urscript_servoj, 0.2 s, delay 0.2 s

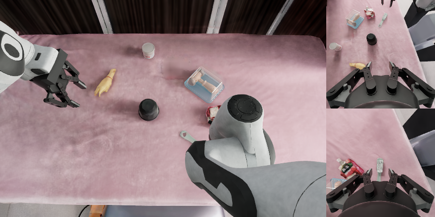R joints -4 -1 11 -155 1 154 86, 401 -198 101, -1 0 -100, -82 57 1, 54. L joints -3 13 11 -116 -29 116 81, 553 233 215, -10 -41 -90, -98 22 1, 56. Camera 224 -40 862, 39 1 -92, -3 -100 -2
servoj([-0.0716, -0.0152, 0.1961, -2.7103, 0.0241, 2.6896, 1.5026]) # right
rq_move(94) # right
servoj([-0.0533, 0.2201, 0.1841, -2.0196, -0.5049, 2.0167, 1.4082]) # left
rq_move(88) # left

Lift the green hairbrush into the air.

servoj([-0.0727, 0.0292, 0.1941, -2.6956, -0.0226, 2.7237, 1.5570]) # right
rq_move(93) # right
servoj([-0.0256, 0.3369, 0.1777, -1.8920, -0.5575, 1.9398, 1.4711]) # left
rq_move(87) # left
